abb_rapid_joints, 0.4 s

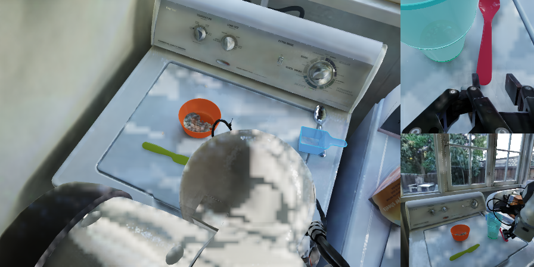R joints -23 -8 26 -161 -132 173 -34, 375 42 39, 52 -12 -85, -22 -98 0, 38. Camera 34 9 839, 48 25 -84, 52 -86 3
MoveAbsJ [-23.4,-8.2,26.1,-160.8,-131.9,173.2,-33.6], vmax, fine, tool0;
g_MoveTo 38.1;

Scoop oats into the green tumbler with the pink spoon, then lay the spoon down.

MoveAbsJ [-23.4,-7.4,26.1,-160.2,-131.8,173.2,-34.0], vmax, fine, tool0;
g_MoveTo 38.5;
